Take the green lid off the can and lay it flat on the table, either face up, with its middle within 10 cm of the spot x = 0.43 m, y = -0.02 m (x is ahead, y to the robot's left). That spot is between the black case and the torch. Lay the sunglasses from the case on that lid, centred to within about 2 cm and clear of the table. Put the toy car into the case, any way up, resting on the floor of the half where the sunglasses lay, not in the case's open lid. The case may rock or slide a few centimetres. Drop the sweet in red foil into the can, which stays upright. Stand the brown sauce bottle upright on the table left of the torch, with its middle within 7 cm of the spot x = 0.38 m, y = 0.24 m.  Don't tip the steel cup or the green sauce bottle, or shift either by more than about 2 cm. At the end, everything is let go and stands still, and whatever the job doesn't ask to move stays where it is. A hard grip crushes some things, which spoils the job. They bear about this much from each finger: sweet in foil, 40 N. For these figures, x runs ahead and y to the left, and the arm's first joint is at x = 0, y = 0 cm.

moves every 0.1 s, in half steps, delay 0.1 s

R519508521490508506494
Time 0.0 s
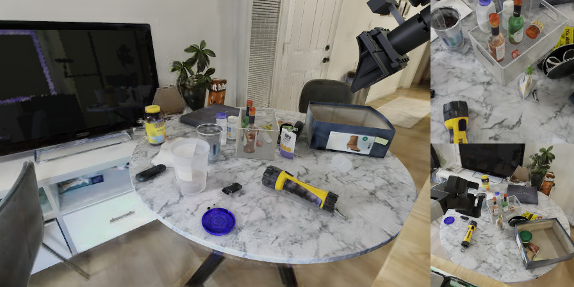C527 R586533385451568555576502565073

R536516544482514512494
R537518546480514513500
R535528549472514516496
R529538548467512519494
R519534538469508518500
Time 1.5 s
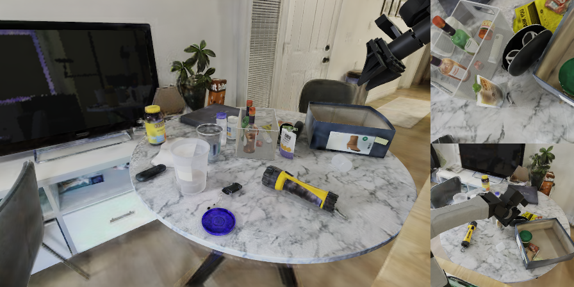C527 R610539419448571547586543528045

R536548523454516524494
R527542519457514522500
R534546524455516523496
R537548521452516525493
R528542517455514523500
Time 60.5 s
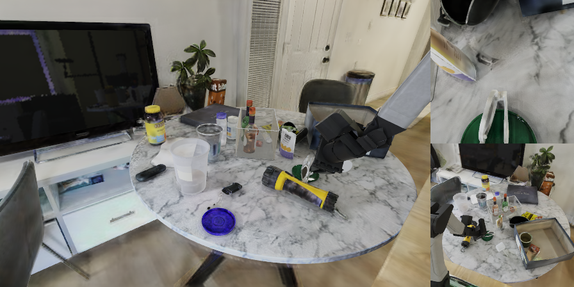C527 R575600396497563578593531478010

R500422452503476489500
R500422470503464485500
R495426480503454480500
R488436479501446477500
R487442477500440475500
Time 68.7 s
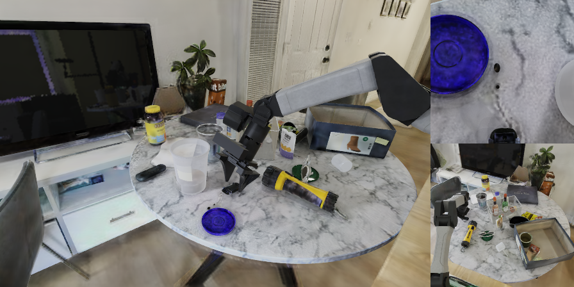C527 R511605379453585474432485572051

R490510506507502501500
R488506507507502501500
R488508507507502501500
R490508506506502499500
R491508505
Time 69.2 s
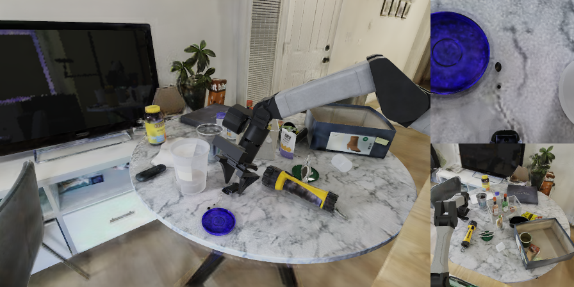C527 R511606379454585474432485572051

R496506505
R499504503
hold
hold
hold
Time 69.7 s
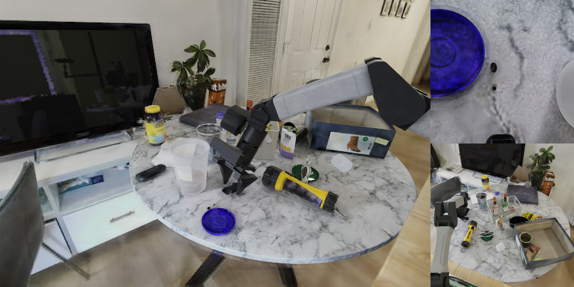C527 R510607380454586477433483572051

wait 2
R502500499498500501493
R502500499498500501493
R502500499498500501487
R502500499498500501487
R502500499498500501493
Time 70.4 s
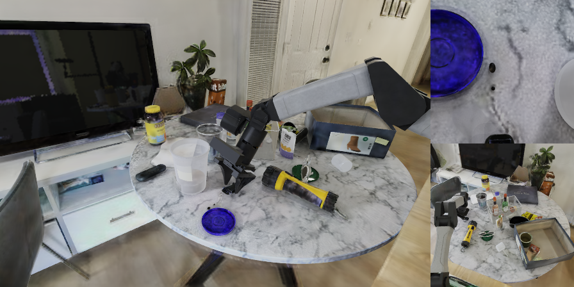C527 R510606380454585477433483572035

R503500498498500501487
R503488498497500499487
R505476497497500499487
R512438498499500498487
R519398501497500499493
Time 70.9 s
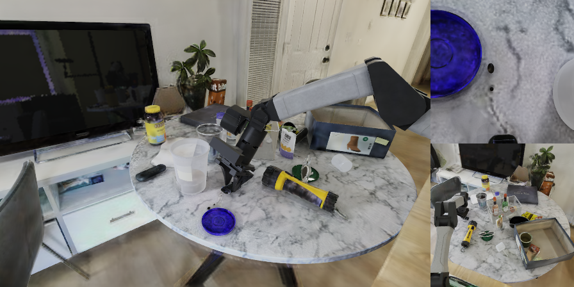C527 R509606380453585477433483572026

R534364495497512502493
R543328490496522509493
R530342497498522513490
R525354504499532519490
R528382505500540521490
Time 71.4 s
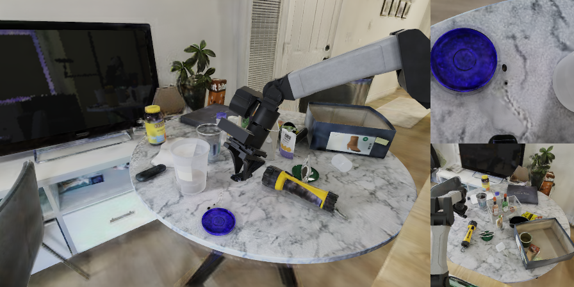C527 R516591377452585478439486578026

R549412502493550516490
R546414516495554519490
R532410537500558525490
R529408548504560528490
R529412552504560528490
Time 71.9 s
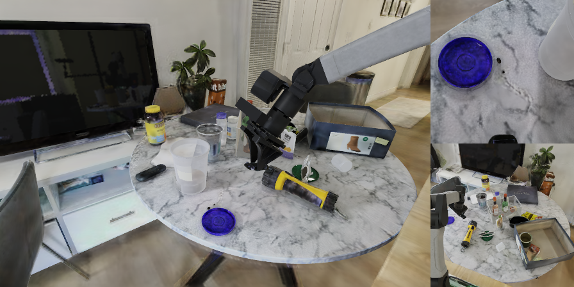C527 R526582375444582487463490592026

R530420554504560528490
R532426553501560527490
R535430554500560525490
R537430553500560525490
R538430552503560526490
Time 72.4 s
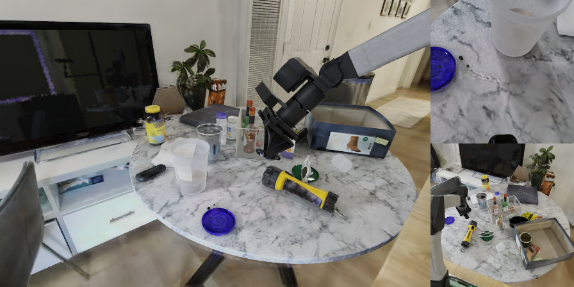C527 R534577381436576505498491600026

R540430551503560526490
R542430550502560524490
R541430553502560524490
R544432553500560525490
R546438554500560525490
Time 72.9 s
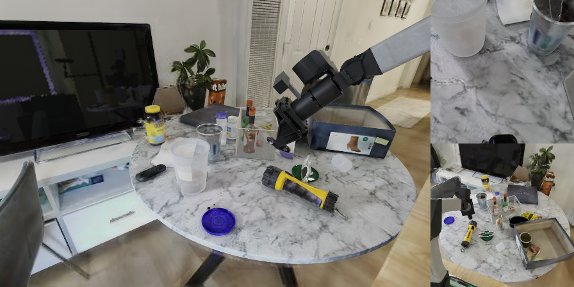C527 R542572388435571526533496594026

R548440553499560523490
R548444553501560522490
R548444553501560522490
R547446556501560522490
R549448559501560522490
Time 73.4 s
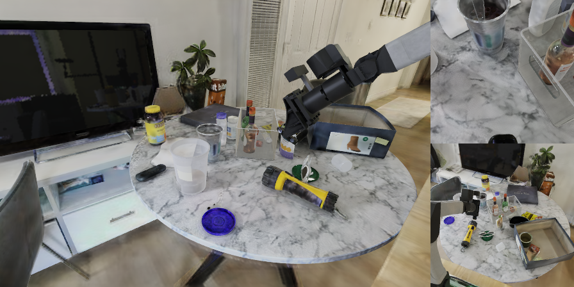C527 R550569396441567545563504578026

R549450562501560522490
R550452561500560521490
R550454564500560521490
R547454568500560521490
R544456574500560521490
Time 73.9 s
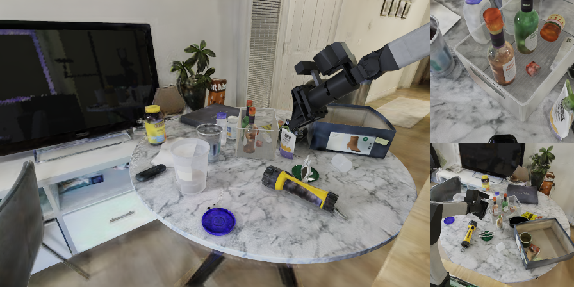C527 R559567406454565560585513551026

R538458580500560521490
R536466585499560519490
R538486584495560516490
R541504582492560514490
R544510579488560511490
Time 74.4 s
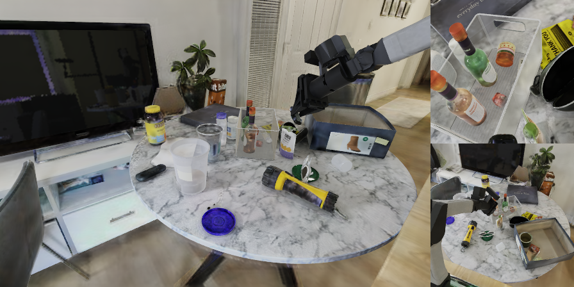C527 R563562422469560574595525520026

R544510579486560512490
R546506578486560512490
R547512577488560511490
R548520574487560510490
R548540565484558509490
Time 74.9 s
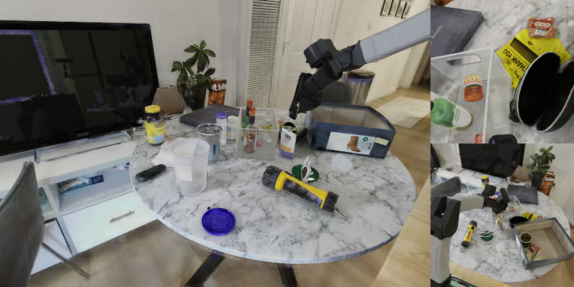C527 R568565439489562578592536485026

R546552557484554509490
R543550540487544505490
R538548527488536502490
R531540519491528500490
R526532518494524501490
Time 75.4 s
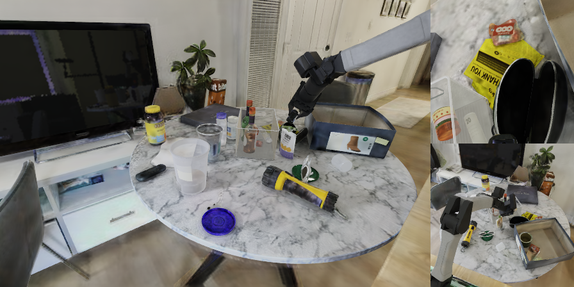C527 R572575450505567574582540459026

R523526517496520500490
R525520516497518499490
R524516514496514497490
R523512512496514497490
R519510514496512497490
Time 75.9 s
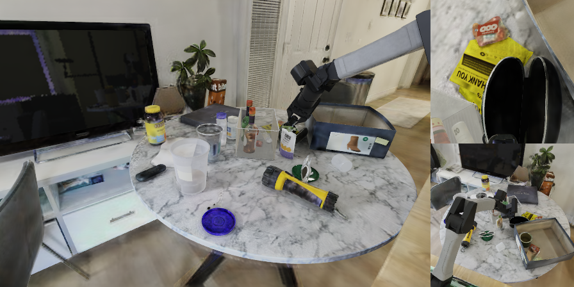C527 R574581453509568572577541452026

R520510512496512497490
R521512509496512497490
R522510506497510495490
R521506504497508495490
R520500503497506495490
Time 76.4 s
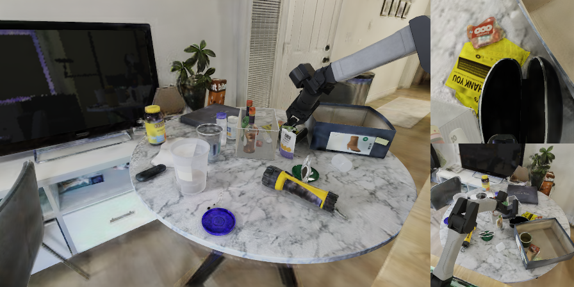C527 R574584454511569572575542448026

R518496504497506495490
R518494504497506495490
R518494504497506495490
R517498502497504495490
R512502498
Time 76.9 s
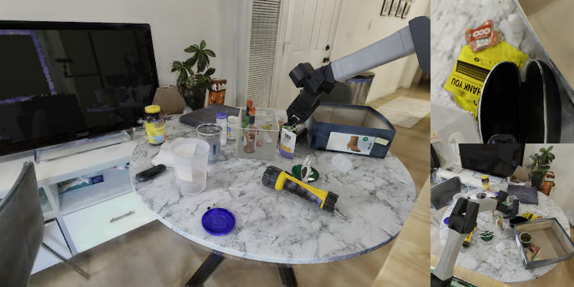C527 R575582455513569572574541447026

R507506496
R501504497
hold
hold
R496496500
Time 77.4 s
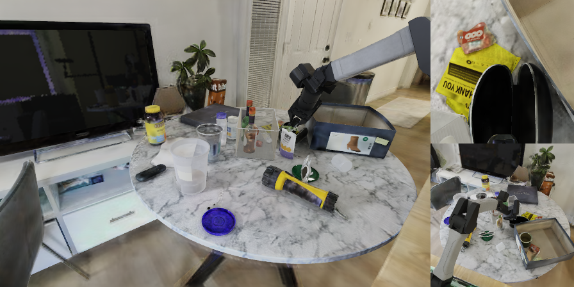C527 R577583455515570570574539445026

R496496500
R496498500
R496498500
R496498500
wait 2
R508510523
R516524546499500503490
R520538560
R525550561496498505490
R517558548495496503490
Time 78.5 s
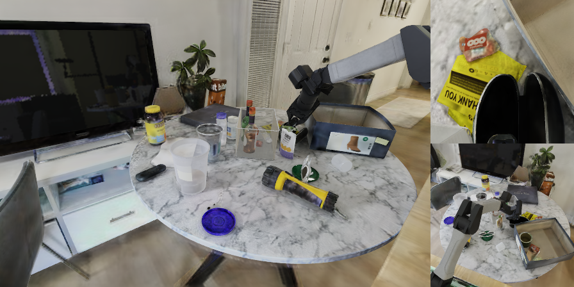C527 R578586461516569571573540444026

R499556535496494505490
R485540518497492504490
R479532512497492504490
R477524513500492504490
R477520515500492504490
